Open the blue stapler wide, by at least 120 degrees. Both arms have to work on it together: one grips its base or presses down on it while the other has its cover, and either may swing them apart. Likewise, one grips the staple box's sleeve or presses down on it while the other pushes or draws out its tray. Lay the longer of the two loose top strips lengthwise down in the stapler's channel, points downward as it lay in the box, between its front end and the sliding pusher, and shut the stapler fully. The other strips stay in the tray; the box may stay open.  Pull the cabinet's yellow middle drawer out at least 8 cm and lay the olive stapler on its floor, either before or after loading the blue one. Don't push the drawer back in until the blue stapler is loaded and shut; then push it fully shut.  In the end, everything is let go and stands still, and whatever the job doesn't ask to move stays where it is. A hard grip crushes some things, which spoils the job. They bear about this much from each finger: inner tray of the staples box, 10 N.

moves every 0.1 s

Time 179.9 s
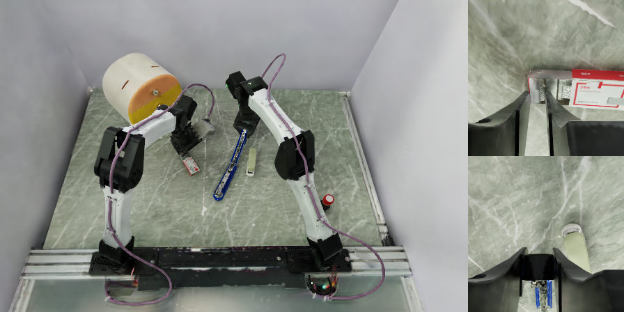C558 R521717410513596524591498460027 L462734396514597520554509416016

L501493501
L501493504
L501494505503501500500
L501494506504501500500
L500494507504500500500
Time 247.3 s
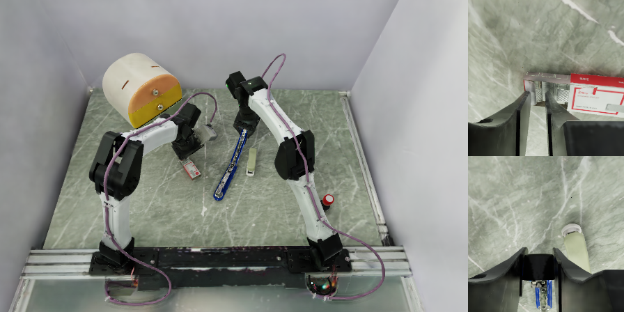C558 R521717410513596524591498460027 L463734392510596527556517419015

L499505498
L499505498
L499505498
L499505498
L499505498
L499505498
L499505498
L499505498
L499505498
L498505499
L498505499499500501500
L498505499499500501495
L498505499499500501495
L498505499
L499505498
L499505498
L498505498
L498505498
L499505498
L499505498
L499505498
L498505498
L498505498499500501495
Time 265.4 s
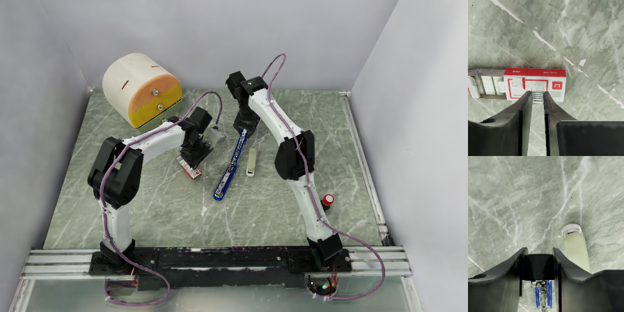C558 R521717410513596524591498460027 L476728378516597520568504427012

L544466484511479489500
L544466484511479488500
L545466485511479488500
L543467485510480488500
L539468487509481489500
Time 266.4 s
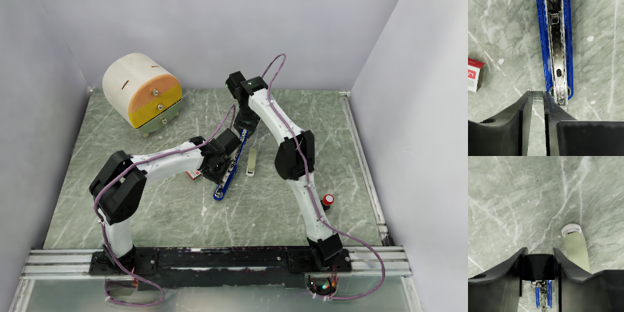C558 R521717410513596524591498460027 L495725365514593533587504452012

L520487506507494492500
L520488506507495492500
L519490506506495492500
L519492505506495493500
L518492505505496493500
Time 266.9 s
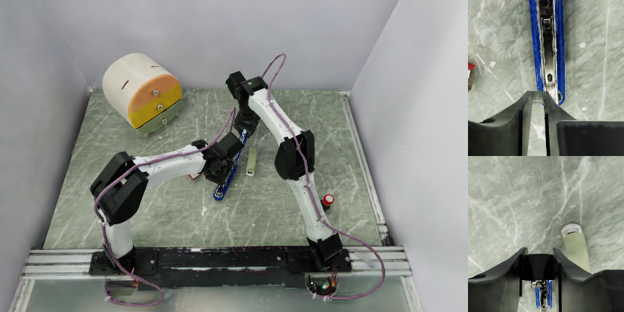C558 R521717410513596524591498460027 L498725364515592536589503455012

L517491505505496494500
L514490506504497494500
L513489506504498495500
L512489506504498495500
L512489506504498495500
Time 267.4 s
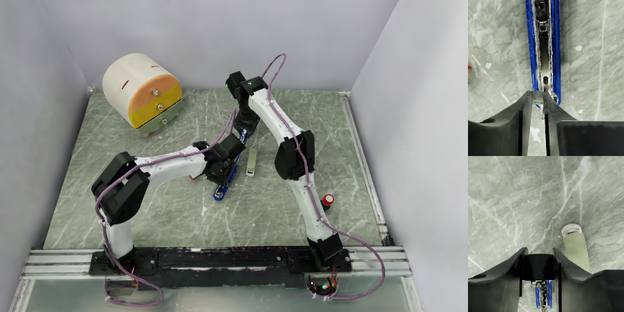C558 R521717410513596524591498460027 L499726364515592537590503457012

L512489506504498495500
L510490505503499496500
L507491505503500497500
L505491505502500497500
L504492504502500498500
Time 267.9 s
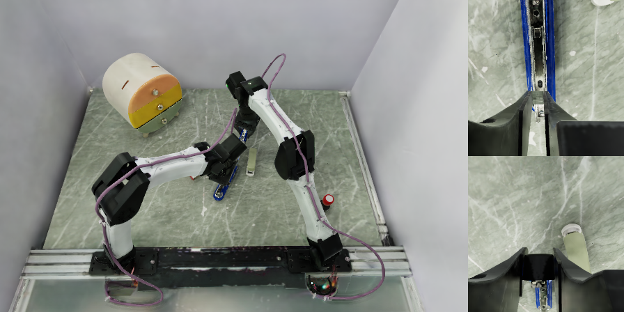C558 R521717410513596524591498460027 L501725365517590539591501458012

L504492503
L503493503
L501495501
L499498500
L498499499
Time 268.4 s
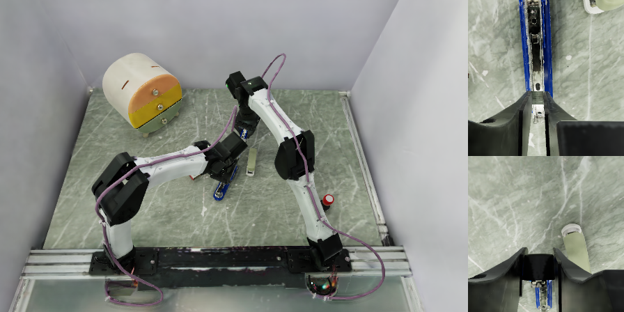C558 R521717410513596524591498460027 L502723366518590540591501458012

L499499499
L499499499
L499499499
L499499499
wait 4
L498499499500499499500
L498500499499497498500
L498502499499497499500
L498506499498497500500
L497511498497498501500
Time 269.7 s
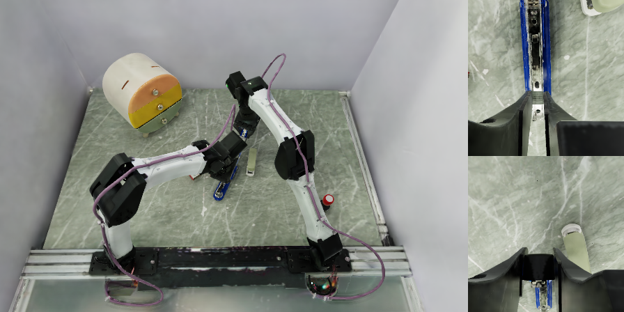C558 R521717410513596524591498460027 L502722366519589541591499459012

L497514498497498502500
L496516498497499503500
L496518498496499503500
L496520498496499504500
L495521498496499504500
L495521498496499504500
L495520497496499504500
L495520498496499504500
L496520498496499504500
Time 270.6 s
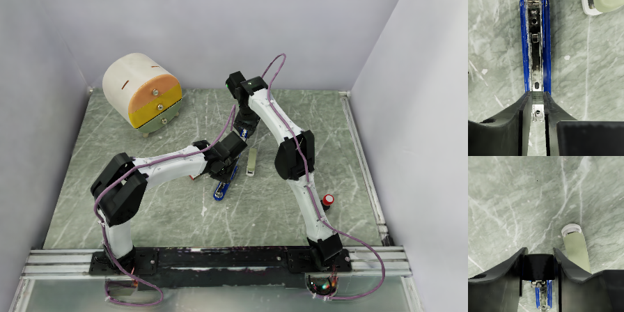C558 R521717410513596524591498460027 L502723366519589541592499460012

L496518498496499504500
L497511498498499502500
L498504499
L498501499
L498501499
L498501499
L498501499
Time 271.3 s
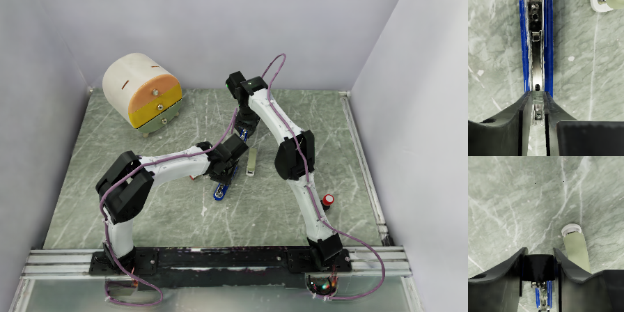C558 R521717410513596524591498460027 L502727365516591539592501461012

L498501499
L499501498
L499500498
L498500498
L498500499
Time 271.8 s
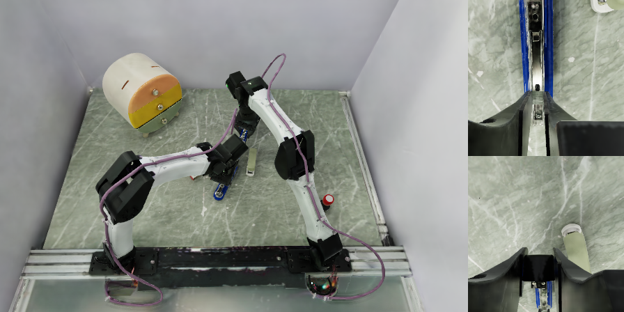C558 R521717410513596524591498460027 L502727366516591539592501461012

L498500499
L498499498
L498499498
L498499499
L497499500
L497499500500500501500
L497499500
L497499500
L497499500
L498499500
L498499500
L498499500
L498499500
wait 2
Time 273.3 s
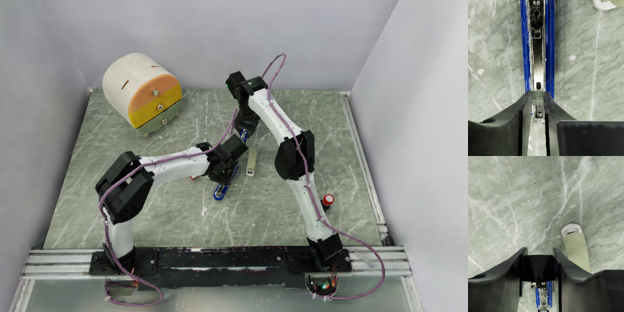C558 R521717410513596524591498460027 L501727365515591538592501461012

hold
L500499501501500501514
L499499501501500501513
L500499501501500501510
L503499501
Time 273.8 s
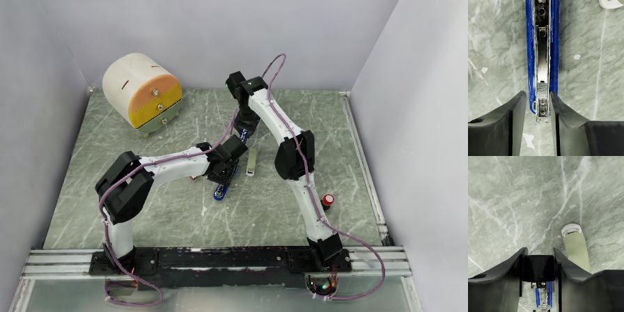C558 R521717410513596524591498460027 L500727365514591539592503461024

L503499501
L503499501
L504495501501500498500
L504491502502500497500
L505485503503500496500
L505479504504500494500
L506476504505500494500
L507475505505500493500
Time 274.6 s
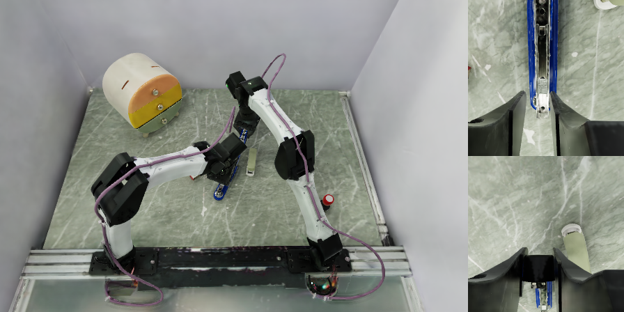C558 R521717410513596524591498460027 L500723365516590541592502461024

L502479495506500493500
L497484486507500494500
L495489480513500492500
L499491482520500489500
L505492487525499486500
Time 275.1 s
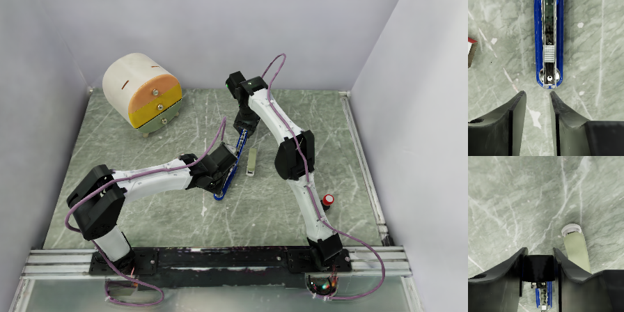C558 R521717410513596524591498460027 L494722356519586548591503459024

L508490494528498484500
L511487500529497482532
L511485501530496481532
L511483500530496481523
L510481499530496480500
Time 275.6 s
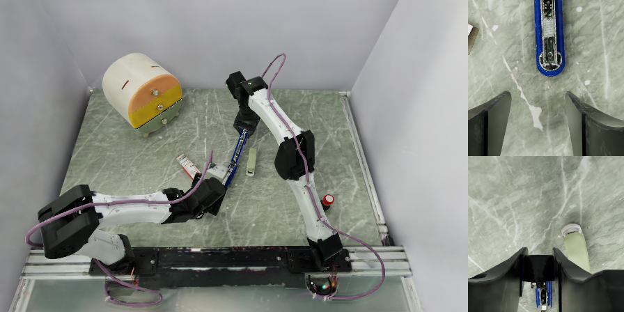C558 R521717410513596524591498460027 L491724349528566569590507458056

L510481499530496480500
L508482498530496479500
L509486502525496482500
L511489505519496484500
L513490509513496485500
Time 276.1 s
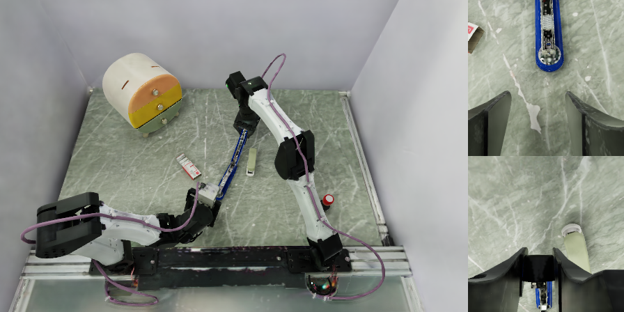C558 R521717410513596524591498460027 L490726345534545583591508459056

L512493507510497488500
L510495504508498490500
L510496502507499491500
L509497501506499491500
L507499501505499492500
